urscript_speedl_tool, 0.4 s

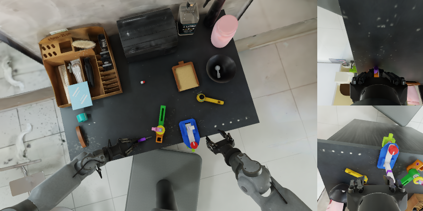R 244 999 -6, -20 85 48, -92 1 -40, 60. L -87 1139 -40, 77 55 31, -37 0 93, 14. Camera 1150, 1 99 12, 100 -1 0

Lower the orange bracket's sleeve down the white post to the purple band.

speedl(in_tool([-0.016, 0.093, 0.011, -0.01, -0.02, 0.02]), a=5) # right
rq_move(83) # right
speedl(in_tool([-0.051, 0.014, -0.102, 0.01, 0.00, -0.01]), a=5) # left
rq_move(255) # left
